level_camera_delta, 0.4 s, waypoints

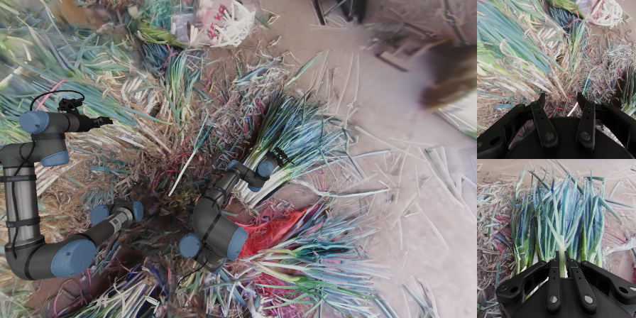R 250 1203 277, 40 82 41, 71 0 -70, 13. L -663 866 366, 7 93 37, 96 -16 21, 68. Camera 1489, -1 98 21, 100 1 0

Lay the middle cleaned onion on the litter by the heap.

R501498500501500500499 L500500499500500500501
